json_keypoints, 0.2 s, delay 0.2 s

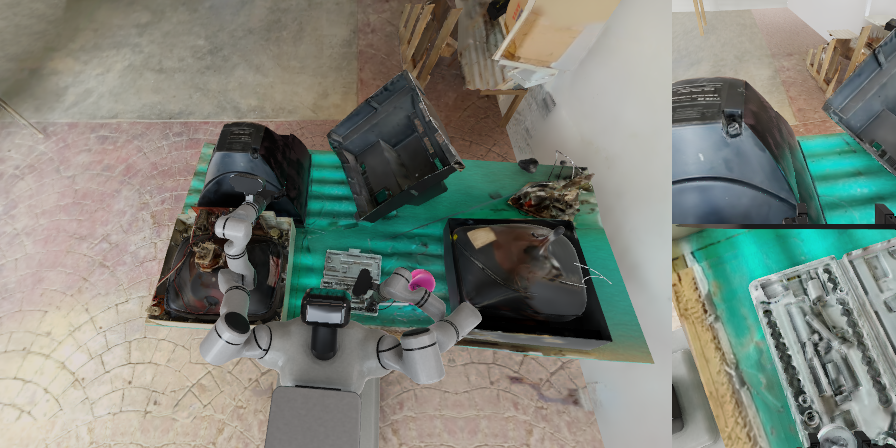R 231 -144 80, 7 17 -98, 94 -34 0, 34. L 521 229 366, 80 -13 -59, -15 -99 2, 62. Camera -146 -35 1379, 48 3 -88, 8 -100 1
{"right": {"points": [223.3, -164.5, 197.9, 205.8, -134.3, 79.9, 256.7, -152.9, 80.0]}, "left": {"points": [425.8, 244.4, 436.7, 515.3, 188.4, 366.4, 527.4, 269.5, 365.1]}}

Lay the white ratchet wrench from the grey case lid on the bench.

{"right": {"points": [202.1, -224.0, 182.3, 191.2, -196.3, 64.4, 228.6, -209.8, 64.5]}}
